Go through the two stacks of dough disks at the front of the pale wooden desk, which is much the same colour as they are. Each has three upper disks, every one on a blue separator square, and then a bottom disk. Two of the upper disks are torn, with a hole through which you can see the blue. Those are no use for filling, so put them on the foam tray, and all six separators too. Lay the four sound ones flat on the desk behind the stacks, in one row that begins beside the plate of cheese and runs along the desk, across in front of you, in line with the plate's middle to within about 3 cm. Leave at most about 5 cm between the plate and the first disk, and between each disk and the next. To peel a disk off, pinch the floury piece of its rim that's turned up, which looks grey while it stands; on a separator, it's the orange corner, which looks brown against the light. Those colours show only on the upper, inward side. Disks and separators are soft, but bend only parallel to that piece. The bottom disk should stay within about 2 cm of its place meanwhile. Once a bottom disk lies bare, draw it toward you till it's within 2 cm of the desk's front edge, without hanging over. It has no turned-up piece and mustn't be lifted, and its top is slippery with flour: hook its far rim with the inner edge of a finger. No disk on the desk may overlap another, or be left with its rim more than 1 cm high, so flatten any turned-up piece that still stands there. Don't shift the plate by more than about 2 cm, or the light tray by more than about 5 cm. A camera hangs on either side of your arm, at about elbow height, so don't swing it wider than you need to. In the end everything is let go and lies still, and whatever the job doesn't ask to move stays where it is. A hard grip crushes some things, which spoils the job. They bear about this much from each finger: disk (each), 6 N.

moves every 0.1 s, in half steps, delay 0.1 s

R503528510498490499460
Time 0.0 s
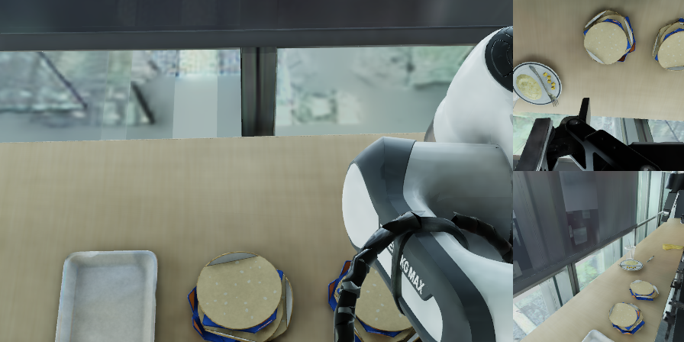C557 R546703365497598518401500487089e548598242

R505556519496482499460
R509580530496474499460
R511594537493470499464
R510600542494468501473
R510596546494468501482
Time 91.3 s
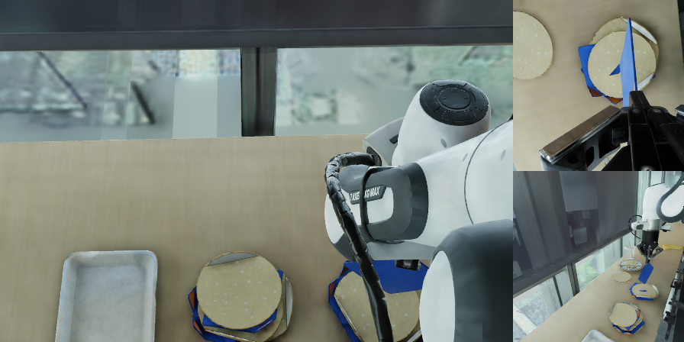C557 R549755379501600501480501402002e549608295

R501502506
R499502507
R498502506
R499502504
hold
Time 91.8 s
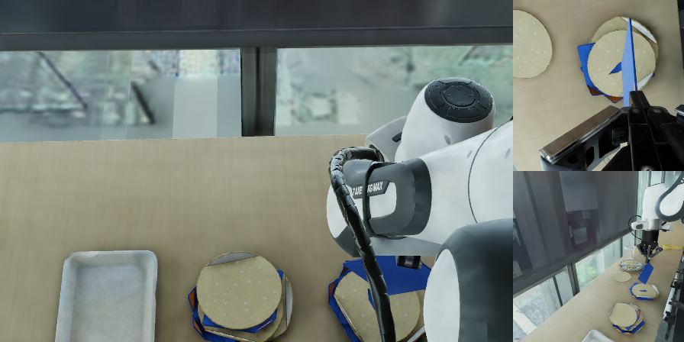C557 R549755379500600500480500402002e550608296

hold
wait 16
R471500505
R442500512
R418500516
R400502520
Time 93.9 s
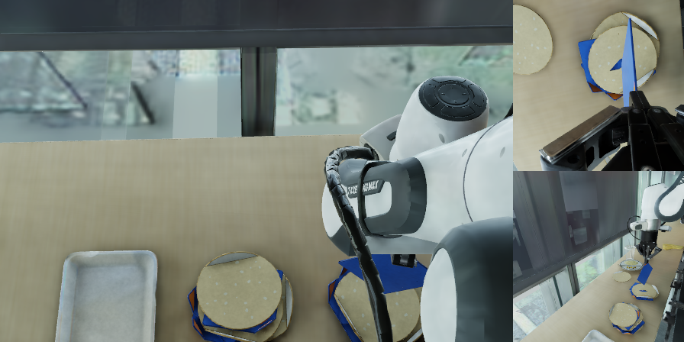C557 R546755380500600501481501402002e549608296

R394504521
R401506521
R404508521
R406510522
R410510523
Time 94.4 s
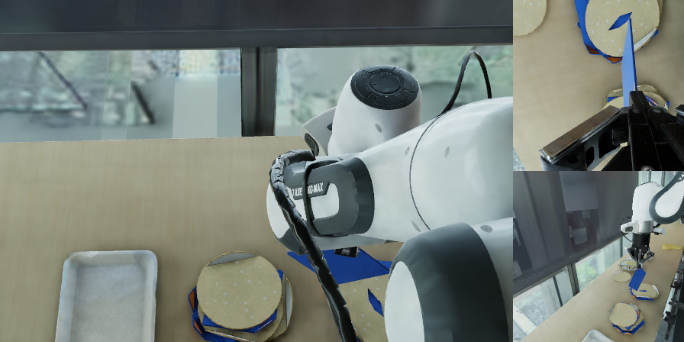C557 R527754383498600501481500402002e544609298

R407510523
R406510525
R409510525
R406510525
R403512525
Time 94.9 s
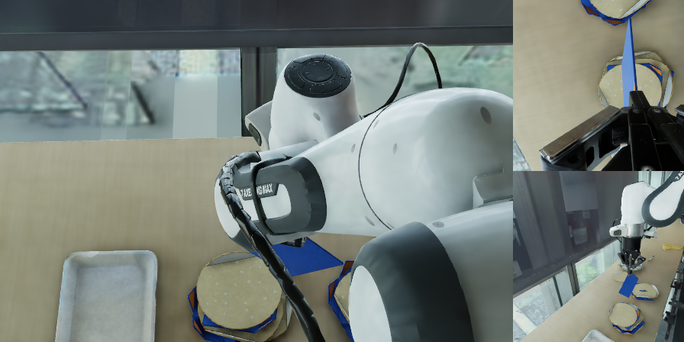C557 R510754387498600501481500402002e539612302

R406512525
R405512527
R405512527
R408512526
R405512527
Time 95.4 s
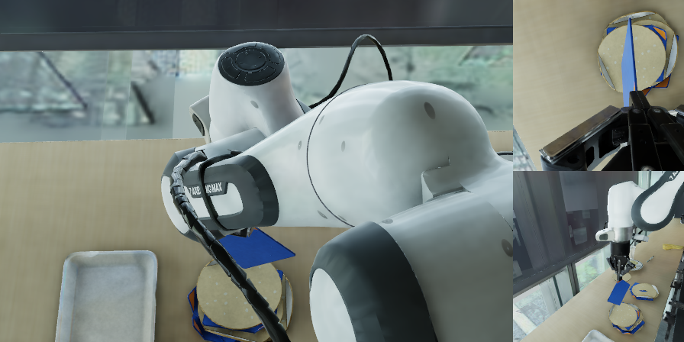C557 R493754390498600500481500402002e533616305

R402512527
R405514527
R404514528
R404514528
R406514528
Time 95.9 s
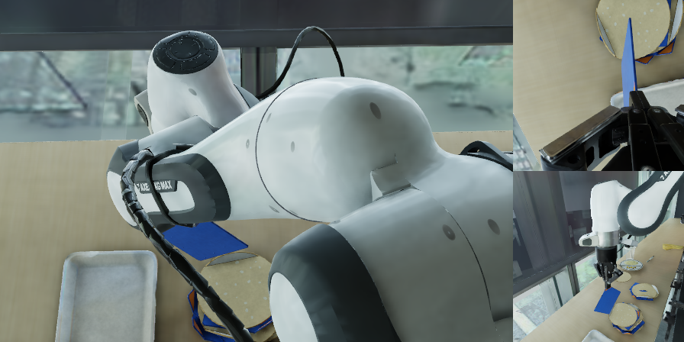C557 R476754393498600500481499402002e527621309

R404514528
R402514530
R405516529
R403526520
R403534510
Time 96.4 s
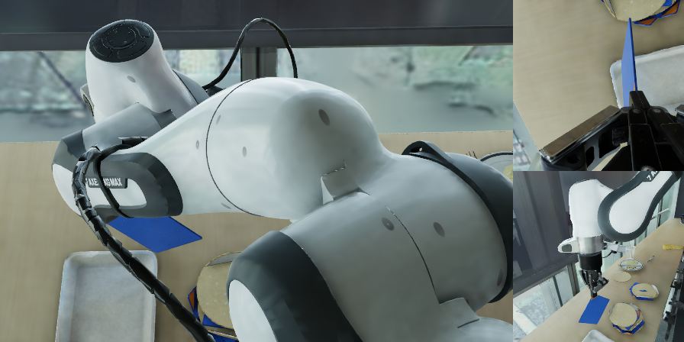C557 R459754396498600499481499402002e520628313

R412540504
R431554484
R453566465
R469570455
R476574450
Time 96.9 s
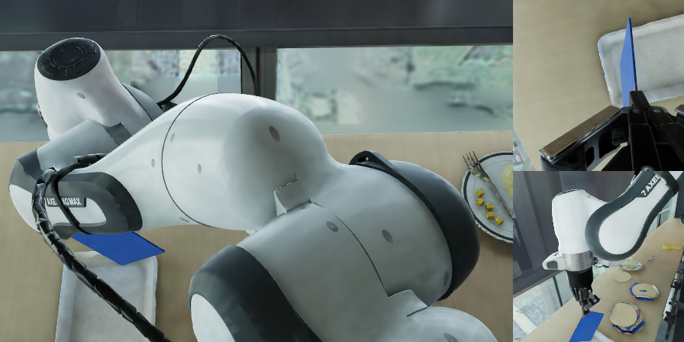C557 R446761392499600498481498402002e513635315

R479576443504502498498
R485572439506502499498
R485572435507502498498
R489578430507504498498
R488574434507504498498
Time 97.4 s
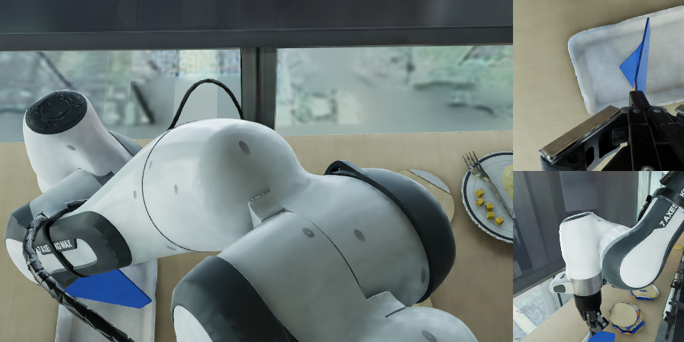C557 R442772382499600497481497402002e509637314

R492556453507502498498
R494546462507502498498
R495538471507502498498
R496534473508502499498
R495538471507502501498
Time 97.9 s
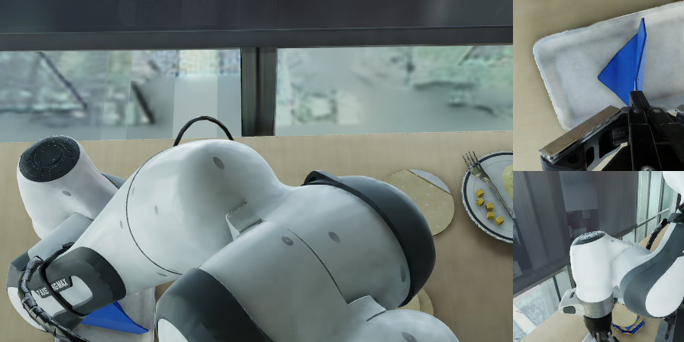C557 R440780374500600497481497402002e506639314

R493542467506502499498
R495546465506502499498
R493548467506504499498
R494548472506504499498
R496540479507502501498
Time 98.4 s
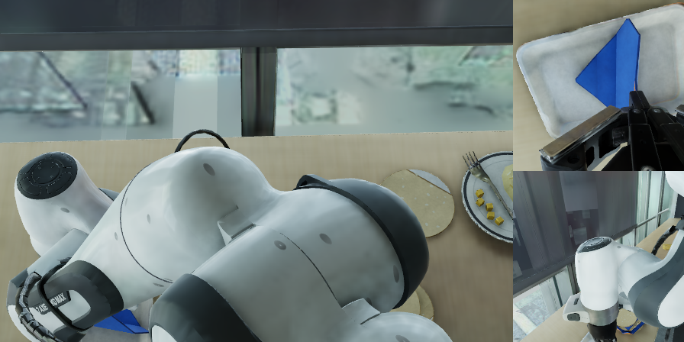C557 R440783369500600497481497402002e505639313

R497528488507502501498
R497522490508502499498
R499522492507502498498
R499522492506502499498
R501520493506502499498
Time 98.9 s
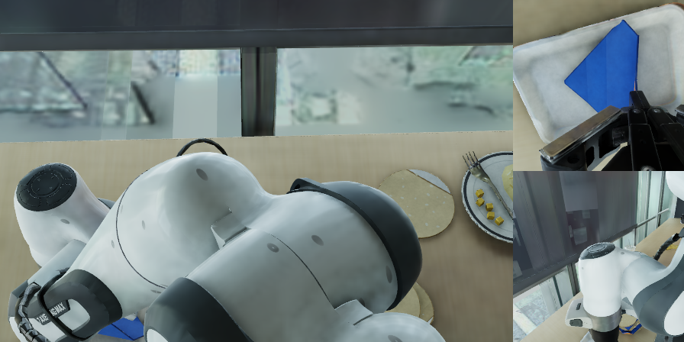C557 R439785368500600497481497402002e504640313

R499520494506502499498
R499520494506502499498
R499520494506502499498
R499520494506502499498
R497508488506502499498
R497494482506502499498
R496498473506502499498
R495500471506502499498
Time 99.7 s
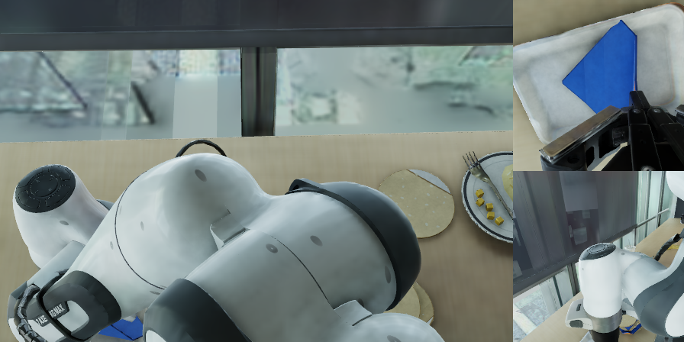C557 R439785367500600497481497402002e504640313

R496502469506502499498
R498502470507502501498
R500502472507502501498
R501502473507502498498
R503498477507502498498
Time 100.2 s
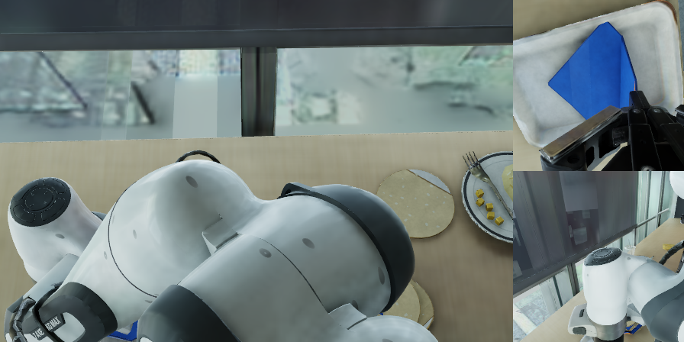C557 R437787363499600497481497402002e503640312

R504496485507502498498
R506494489508502499498
R508494493508502499498
R508494493507502498498
R506494492506502499498
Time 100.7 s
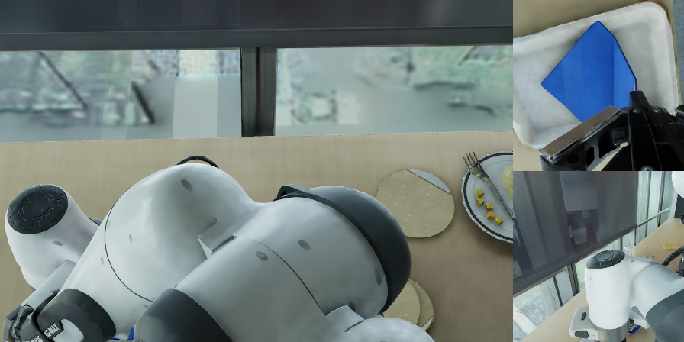C557 R437787362500600497481497402002e503640311

R503494492
R502496494
R502496497
hold
hold
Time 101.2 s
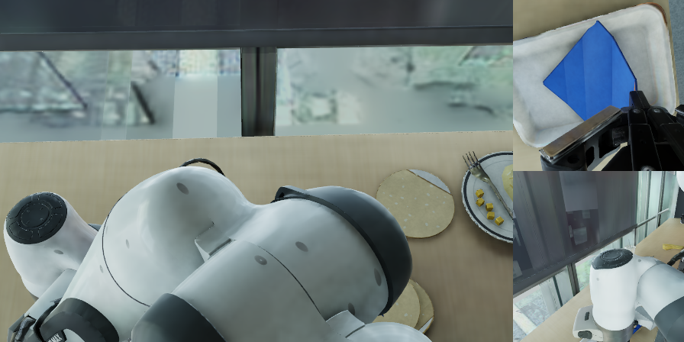C557 R438786361500600500480500402002e502638310

hold
hold
hold
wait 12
R499504502500500500538
R499504502500500500538
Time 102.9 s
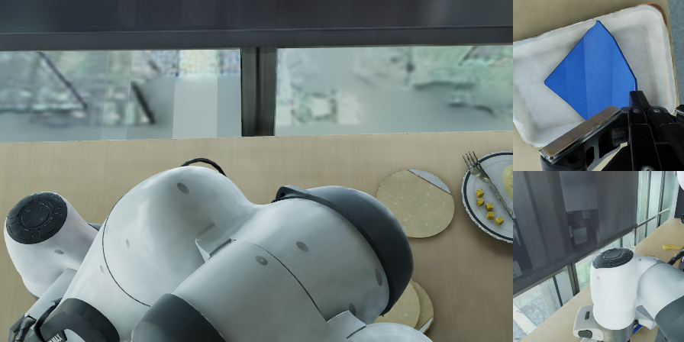C557 R438786361500600500480500402003e503638310

R499504502500500500535
R499504502500500500526
R499502502500500500518
R499502502500500500509
hold
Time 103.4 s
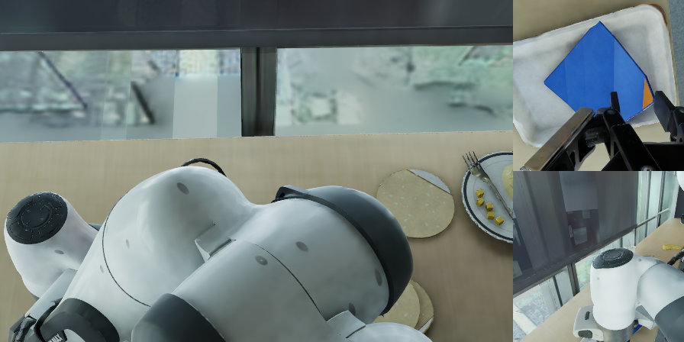C557 R438786361500600500480500402040e502638310

hold
hold
hold
hold
hold
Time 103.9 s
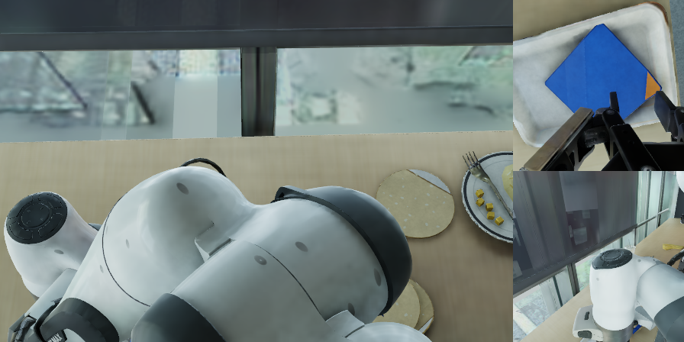C557 R438786361500600500480500402040e502638310

hold
R504462495
R505424491
R535422495500508500500
R569428494498516499500
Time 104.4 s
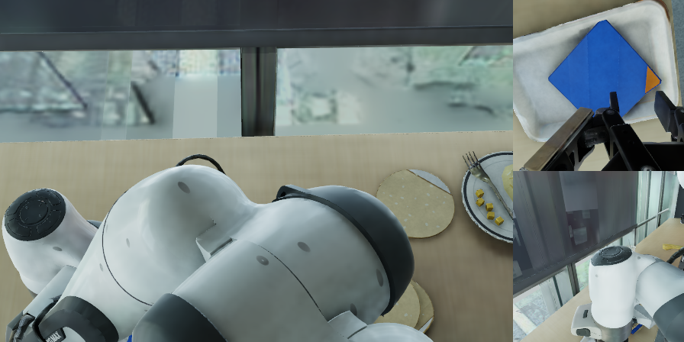C557 R437783362499600501480501402040e503637310

R597448488497522498500
R612466484495524496500
R614478486496526499500
R611482489497528500500
R580484487499520502500
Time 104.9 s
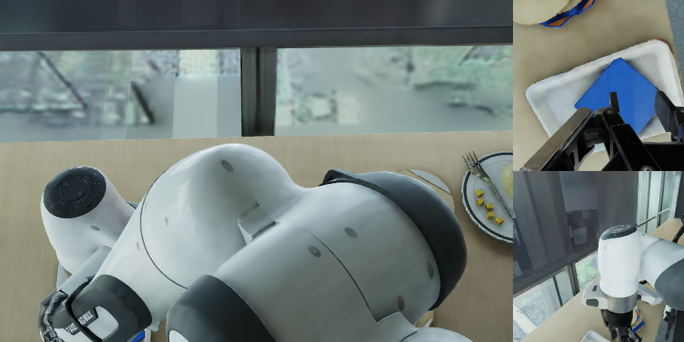C557 R452778365501600500469500405040e510630309

R578484485499520502500
R580482487500522503500
R593482489502526501500
R574482490502520501500
R579482491500522500500
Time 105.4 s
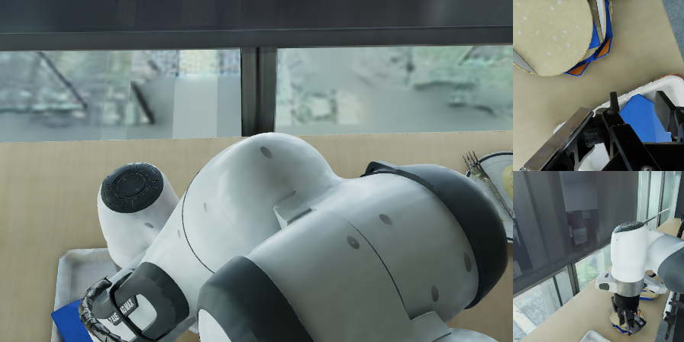C557 R467779367501600500458500409040e516626309

R581482491499524502500
R592482494500526503500
R573482492500520503500
R576482491502520501500
R580482489502522501500
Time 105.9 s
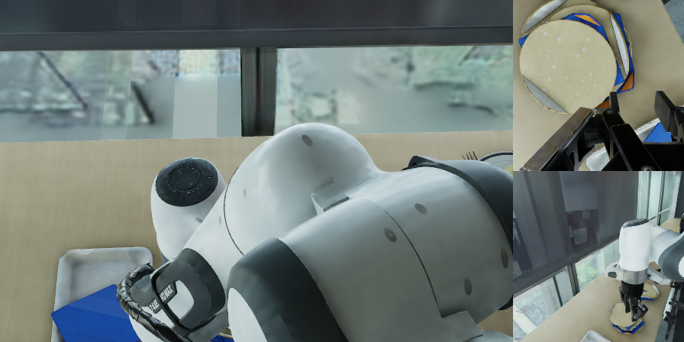C557 R481779369501600500448500415040e521624310

R590482493502524501500
R570482489500520503500
R574482490500520503500
R577482493500522503500
R589484494499524502500
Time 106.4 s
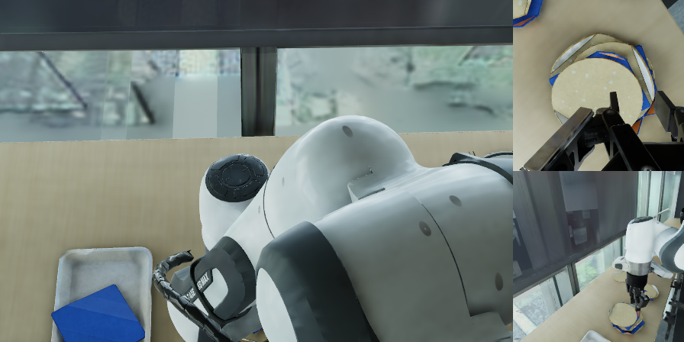C557 R494780371501600500438500421040e526623310

R570482492500518500500
R573482494502518501500
R576484494502518501500
R589484494502522501500
R570484492502516501500
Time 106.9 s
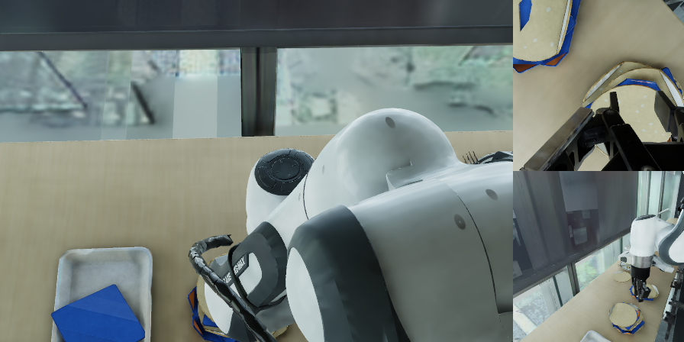C557 R508780373501600500429500430040e531622311

R573484492500516503500
R576484494500518503500
R581484495500518503500
R568484495502514501500
R560484492502512501500
